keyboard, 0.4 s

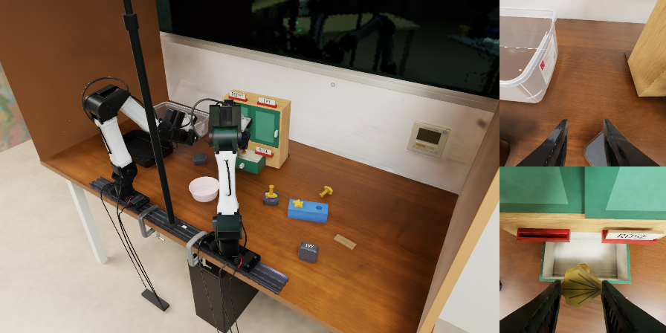R -38 767 1251, 24 80 54, 90 1 -43, 40. L -255 792 1361, 37 55 75, 89 0 -45, 34. Camera 901, 0 57 82, 100 1 0

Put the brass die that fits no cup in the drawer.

R> a1 f4 w1 x40
